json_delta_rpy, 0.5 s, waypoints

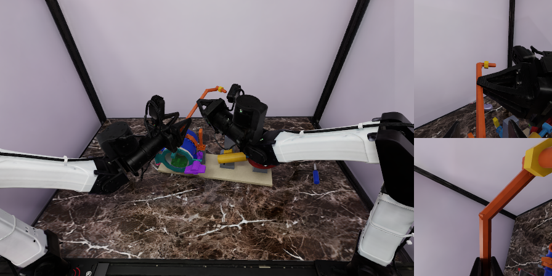R 366 10 317, 77 63 9, 35 -30 -89, 9. L 304 64 303, 76 -62 17, -63 -77 -1, 48. Camera -173 -25 634, 76 3 -65, 2 -100 -2

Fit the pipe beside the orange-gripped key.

{"right": {"position": {"x": -2.1, "y": -1.0, "z": 7.9}, "rotation": {"roll": 1.6, "pitch": -0.9, "yaw": 0.5}, "grip": 0.00}, "left": {"position": {"x": -4.6, "y": 5.7, "z": -11.2}, "rotation": {"roll": -3.3, "pitch": -0.6, "yaw": 1.6}}}
